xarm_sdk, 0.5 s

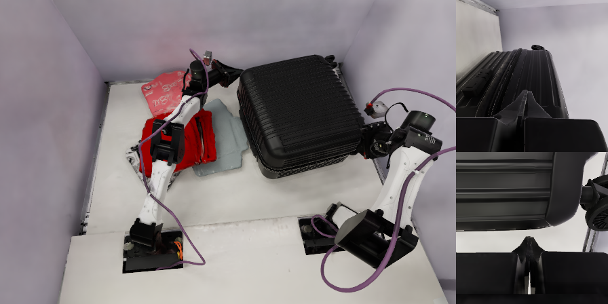R 210 -401 190, 63 9 -77, 15 -99 1, 0. L 611 -60 166, 52 -86 -2, -5 -5 100, 0. Camera -121 41 884, 46 -2 -89, -9 -100 -2
right.set_servo_cartesian([210.5, -400.7, 190.2, 179.4, -39.6, 9.0])
right.set_gripper_position(0)
left.set_servo_cartesian([610.5, -59.6, 166.3, 90.9, -3.6, 31.1])
left.set_gripper_position(0)

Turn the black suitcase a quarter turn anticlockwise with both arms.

right.set_servo_cartesian([206.0, -395.5, 181.7, 180.7, -38.8, 7.6])
left.set_servo_cartesian([615.0, -64.7, 131.6, 95.2, 0.8, 30.3])
